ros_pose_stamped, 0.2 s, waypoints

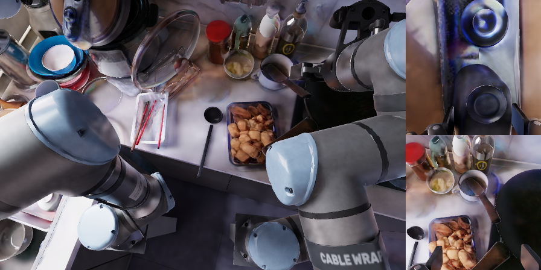R 372 -283 424, 46 0 -89, 0 -100 0, 88. L 660 387 413, 59 -22 -78, 34 94 -2, 65. Camera 44 -78 904, 33 8 -94, 10 -99 -5
right_pose: {position: {x: 0.3725, y: -0.2835, z: 0.4235}, orientation: {x: -0.971, y: -0.002, z: -0.238, w: 0.001}}
right_gripper: {position: 0.0876}
left_pose: {position: {x: 0.6596, y: 0.3872, z: 0.4131}, orientation: {x: 0.159, y: 0.930, z: -0.065, w: 0.326}}
left_gripper: {position: 0.0650}

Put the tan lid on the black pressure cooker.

left_pose: {position: {x: 0.6908, y: 0.3759, z: 0.3927}, orientation: {x: 0.164, y: 0.959, z: -0.044, w: 0.226}}
left_gripper: {position: 0.0256}
